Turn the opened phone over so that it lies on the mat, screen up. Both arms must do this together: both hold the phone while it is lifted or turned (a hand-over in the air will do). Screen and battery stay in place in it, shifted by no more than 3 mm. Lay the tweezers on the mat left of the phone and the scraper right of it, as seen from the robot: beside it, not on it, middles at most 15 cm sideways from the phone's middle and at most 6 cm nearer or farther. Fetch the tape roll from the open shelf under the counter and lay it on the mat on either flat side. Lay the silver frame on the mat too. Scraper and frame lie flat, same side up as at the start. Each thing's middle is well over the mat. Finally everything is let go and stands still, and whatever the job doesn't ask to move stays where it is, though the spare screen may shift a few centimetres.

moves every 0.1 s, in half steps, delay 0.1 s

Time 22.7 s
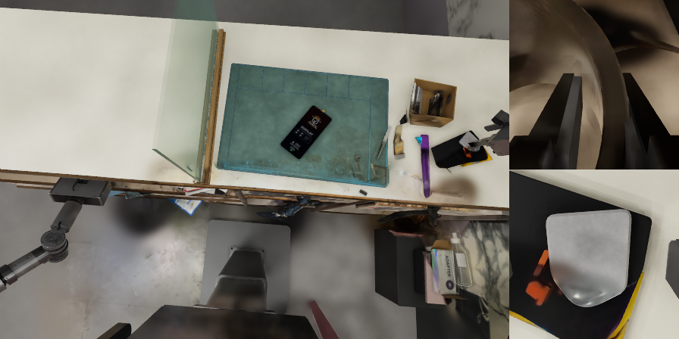C579 R652672311490599514574499567060e650638234 L356732297498555583597521489012e314650180

L600470406506516532490
L606470405508516532490
L604470405508516534490
L602472407508516534490
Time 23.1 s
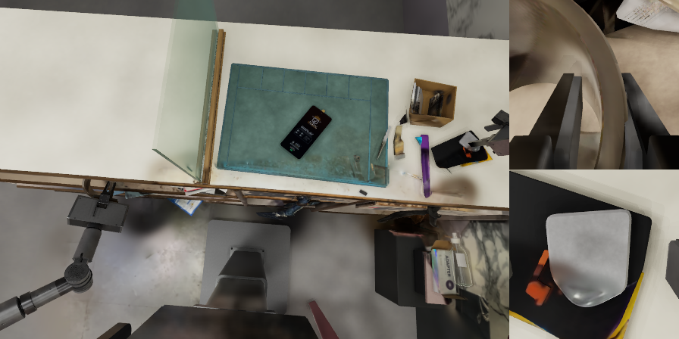C579 R652672311490599514574499567060e650638234 L374725280494549587587545481012e320655171

L604470407508516534490
L607468409508516532490e559532452
L611466413510518529490e559528456
L618462425510524527490
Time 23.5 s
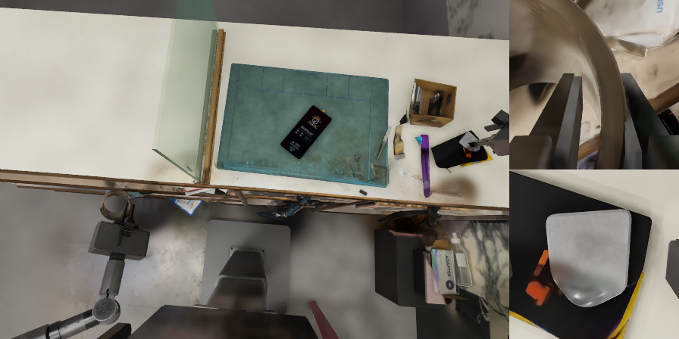C579 R652672311490599514574499567060e650638234 L396717262494540592569568475012e332662159

L618460431509524523490
L621454446511528517490
L626452458509530513490
L629446476510534507490e542508469
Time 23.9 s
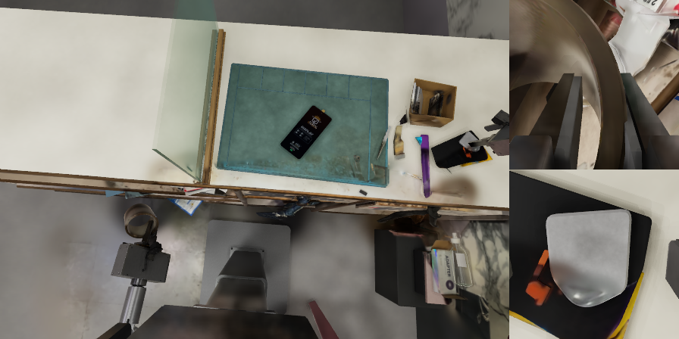C579 R652672311490599514574499567060e650638234 L421707249506532594550581469011e343666152

L630444488510538501490e535506476
L622446500508538498490
L621442515508540494490
L622438529507544488490
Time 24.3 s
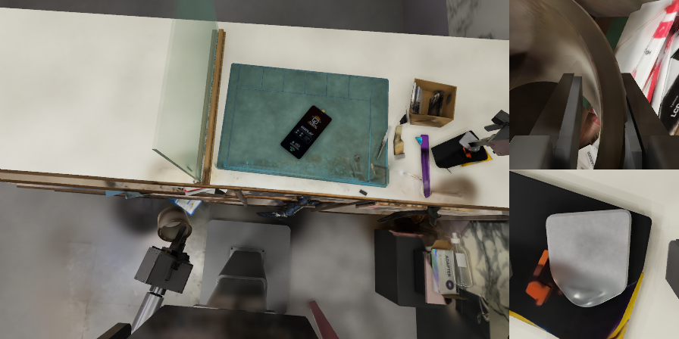C579 R652672311490599514574499567060e650638234 L449696246534526590538584462012e349669151

L620436537505546484490e519534547
L619432541507548484490e531536550
L615434541507544484490
L617434545505542484490
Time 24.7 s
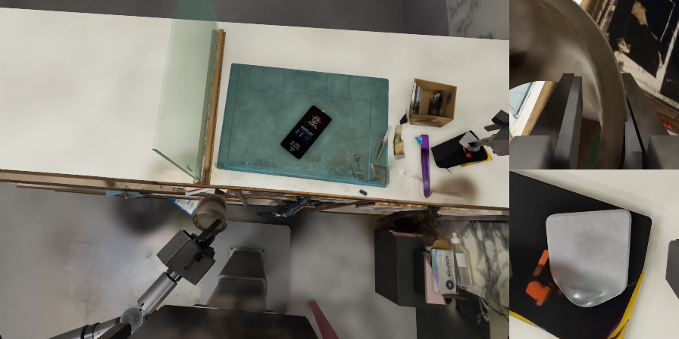C579 R652672311490599514574499567060e650638234 L479683253569517570530581450012e354678167

L619430549505540482490
L614428565499530482490e566542654
L603432578493520482490e590530623
L584436591479500479490
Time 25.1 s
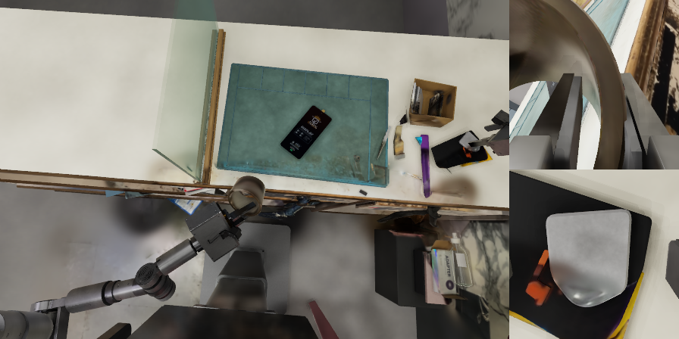C579 R652672311490599513574499567060e650638234 L500672263584511553527577442012e364686191

L559446607471484484490
L531462606461468486490
L507470608455452491490e676504455
L492480593451448493490e692488434
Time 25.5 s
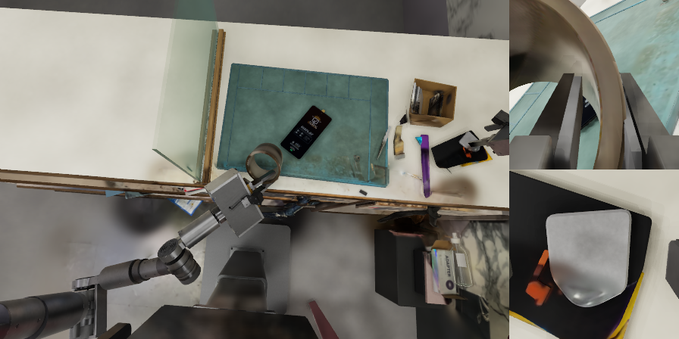C579 R652672311490599513574499567060e650638234 L509665285576517563544558431011e389688203

L483486585449444491490
L479488585451444493490
L481486585453446491490e589456641
L479488589458448497490e532448718
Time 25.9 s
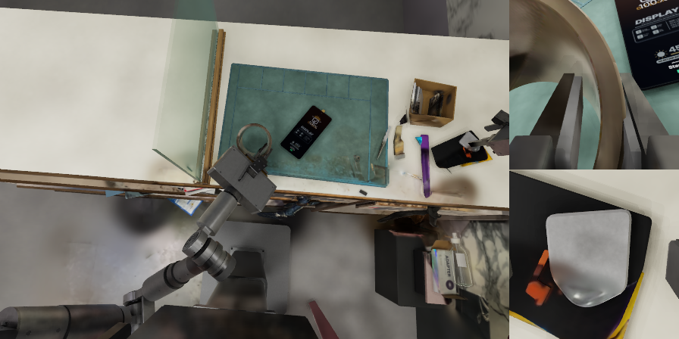C579 R652672311490599513574499567060e650638234 L504667302546544577574528439011e422682202

L474480596464452502490
L481488583476466501490
L488500569488478503490
L492526541494488500490
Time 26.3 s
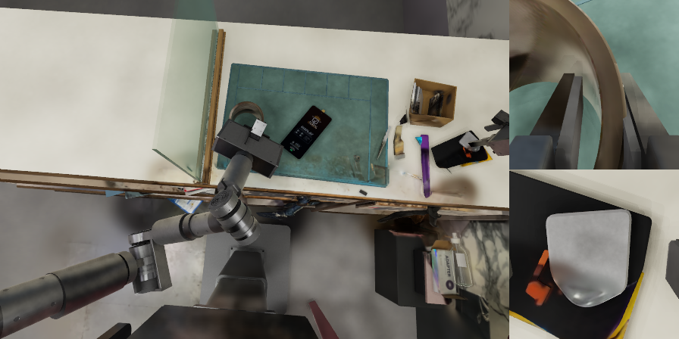C579 R652672311490599513574499567060e650638234 L499668319523564574590515460011e427671237

L497530524
L498530508e479504511
L498526504e481502511
L498510504
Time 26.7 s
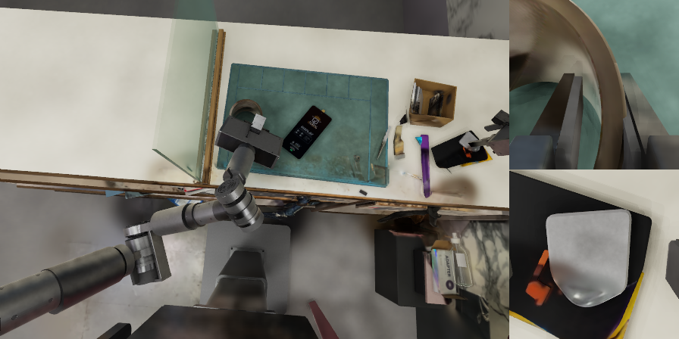C579 R652672311490599513574499567060e650638234 L499674323520565573592513463011e424670242

hold
hold
hold
L500500500500500500530
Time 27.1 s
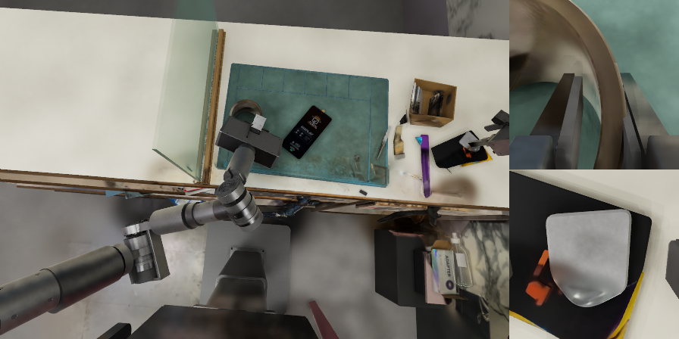C579 R652672311490599513574499567060e650638234 L499675323520565573592514463011e423670242

L500500500500500500530
L500500500500500500516
hold
R502516496500502500500 L498488492
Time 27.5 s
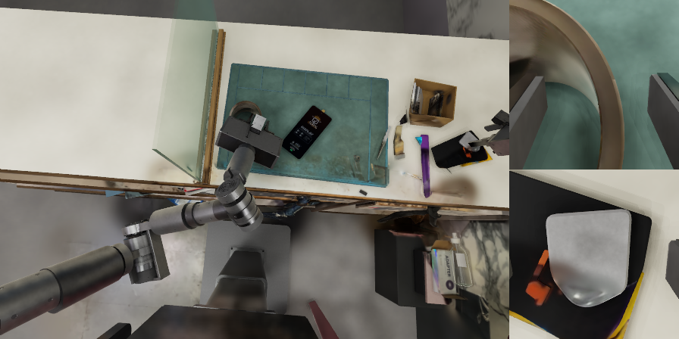C579 R652672311490599513574499567060e650639233 L499675323520565573592514463040e424670242

R506532494500504500500 L495474486
R506542494 L500456466502504498500
R504544494e488526493 L503442450506508494500
R502530496e486520499 L518464439513520485500
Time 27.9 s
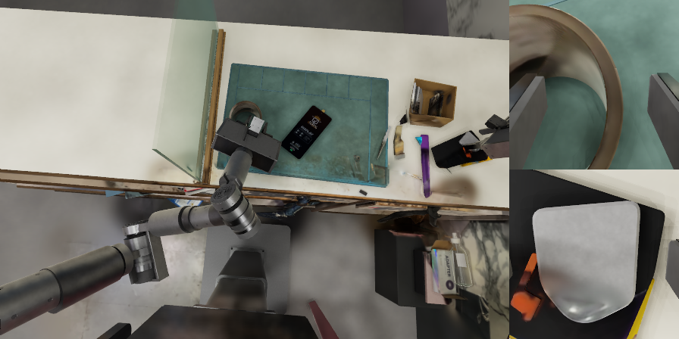C579 R654680310490599514576498565060e650641231 L498667317523563574591513461040e422672238

R496516500 L534490428519532479500e460566404
R498506500498500500460 L534516410523542477500
R498500500500500500460 L537528391522546469500
R498500500500500500460 L525532386518548469500
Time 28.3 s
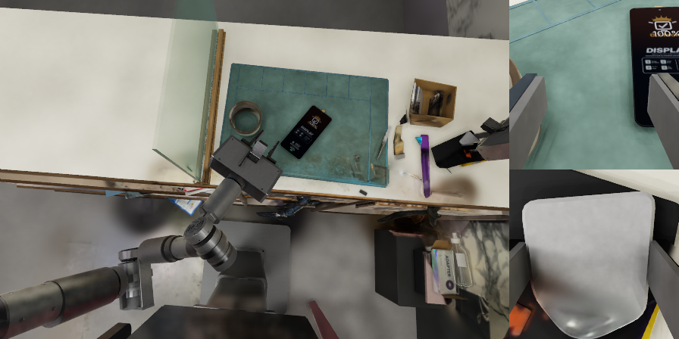C579 R653682310490599513576499565044e648643231 L507663302552544573579507440040e414682223

R500502498500500500460 L515528387518550469500
R500500500500500500460 L504522408515544477500e371516454
L497520424509536483500e396504472
L497510452505522486500
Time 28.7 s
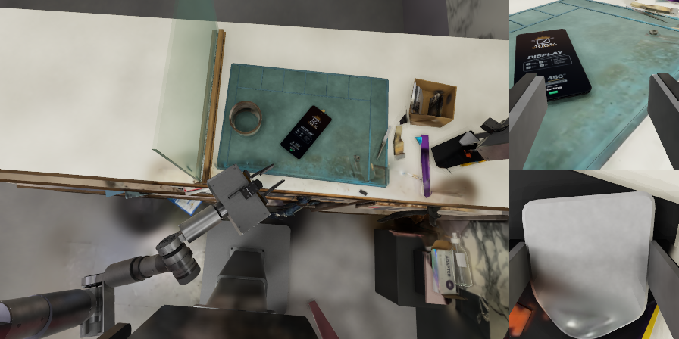C579 R653682310490599513576499565044e648643231 L512665281582520553554502416040e389689206

Re490506505 L496510472504514494500
Re490506505 L499504486502506498500
Le501502490
hold
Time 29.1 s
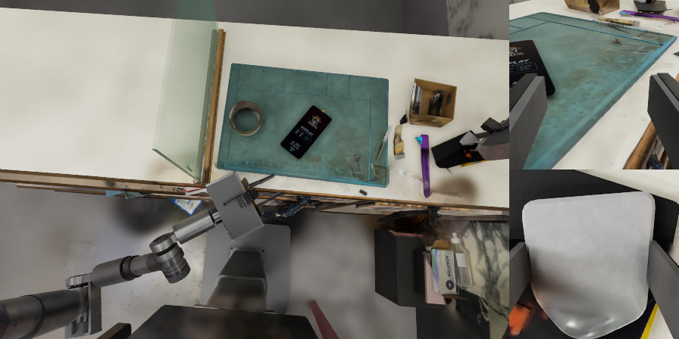C579 R653682310490599513576499566044e647644232 L512666275587515546547502412040e380689205

hold
hold
R500482500
R500464500
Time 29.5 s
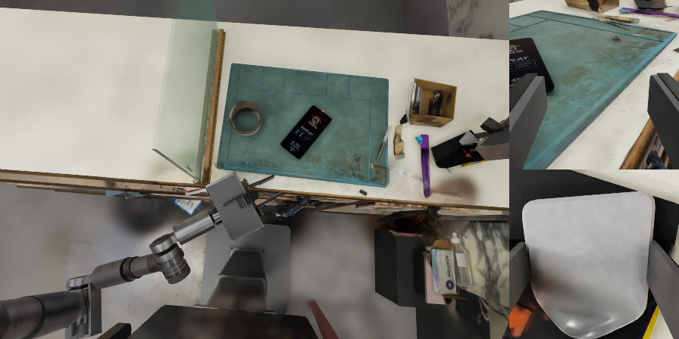C579 R653681310490599513576500565044e647643232 L512666275587515546547501412040e380689204

R496428504
R490400507
R455418519
R422444529
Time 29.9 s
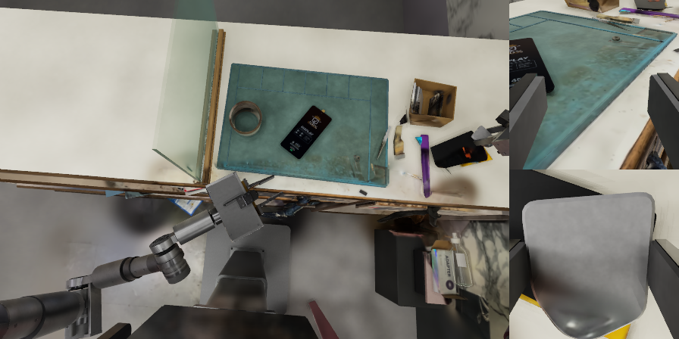C579 R650667310490599512576500565044e646638238 L512666275587515546547501412040e380689204

R388474535
R370492542
R360500543
R360500541
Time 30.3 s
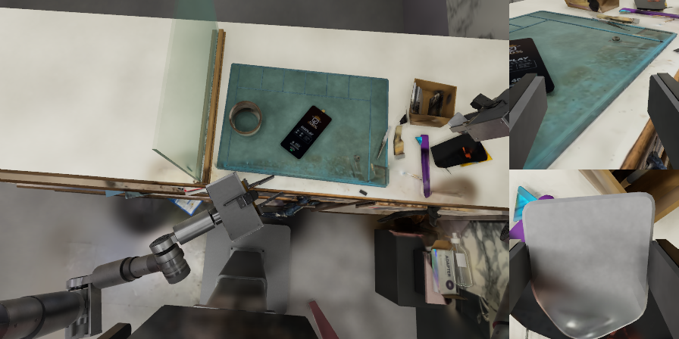C579 R628662317490599513576499565044e636638248 L512666275587515546547501412040e380689204

R356500541
R356498541e403508550
R356498539e399502546
R352498539
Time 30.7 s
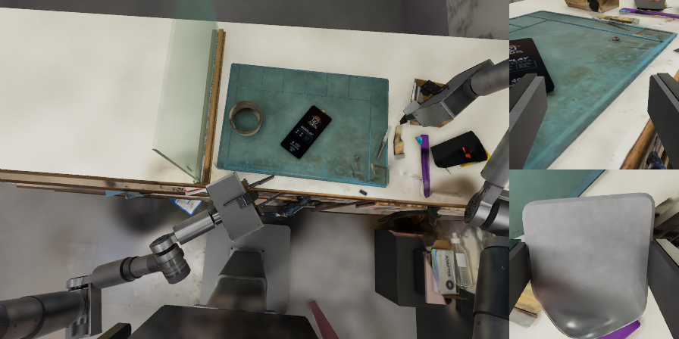C579 R599662325490599513576499565044e618640258 L512666275587515546547501412040e380689204

R374512534
R388524529
R429558516
R464588506
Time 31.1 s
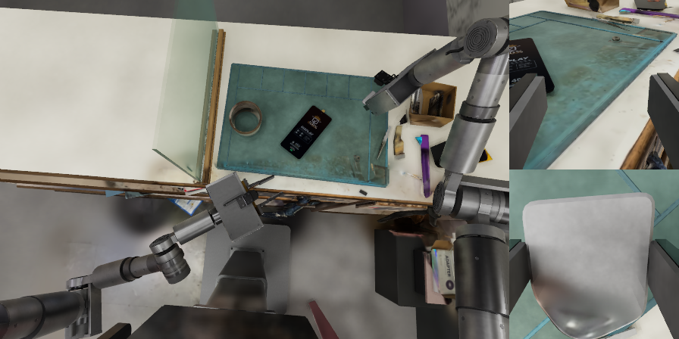C579 R575666333490599514575499566044e602640263 L512666275587515546547501412040e380689204

R488578499e480548473
R498556494e483536477
R498534496
R498520498
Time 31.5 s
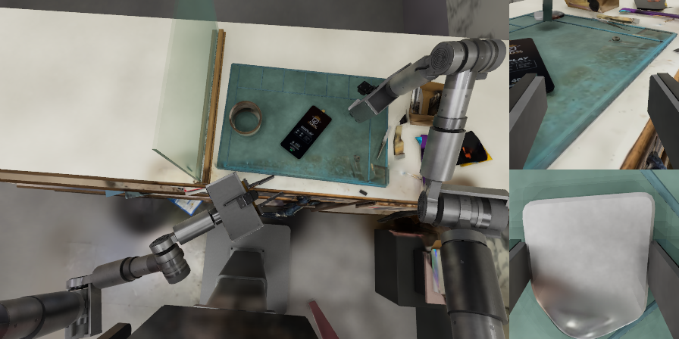C579 R572680333490599513575499566044e599647260 L512666275587515546547501412040e380689204

R500516498
R500514500
R500508500500500502516
R502502498500500502516e486508495
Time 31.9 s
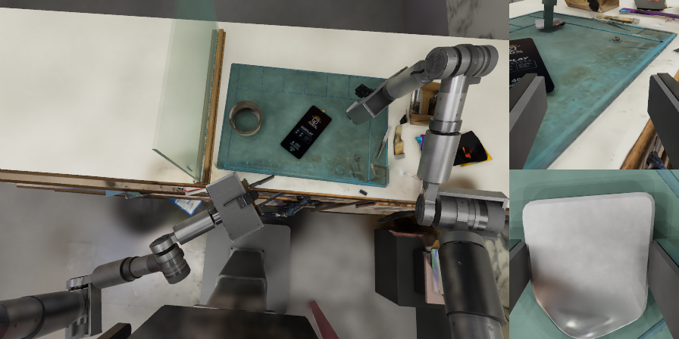C579 R572683333490599513576499565046e598649258 L512666275587515546547501412040e380689204

R502502498500500500511e486506497
R494502498
hold
hold
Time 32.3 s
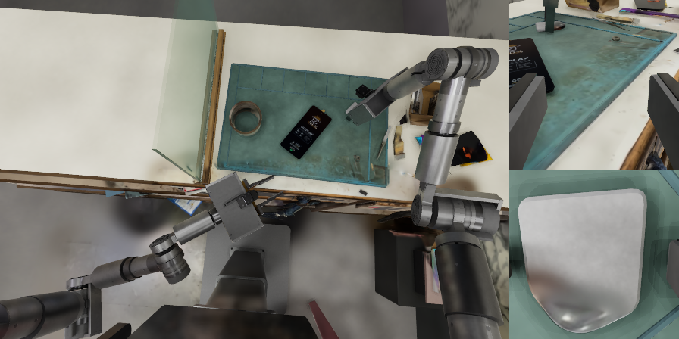C579 R573683333490599513576499565061e597650258 L512666275587515546547501412040e380689204

hold
hold
R500480500
R500462500
R506442498502512500500
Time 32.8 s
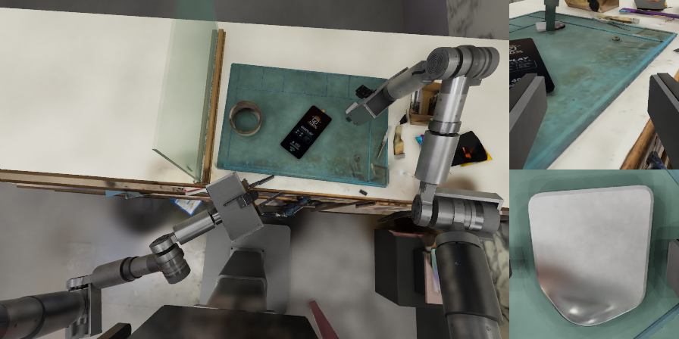C579 R572681332489599512575500566061e597649258 L512666275587515546547501412040e380689204

R511430489502522500500
R525452476502542500470
R536476466500562500470
R539490457500568500489
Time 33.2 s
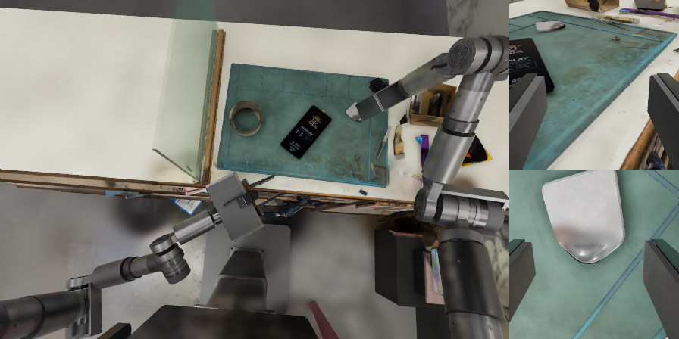C579 R576670329493599516590499544038e597647260 L512666275587515546547501412040e380689204

R541490455500572500500
R541492453500572500500
R541492453500572500500
R538504460500560500500
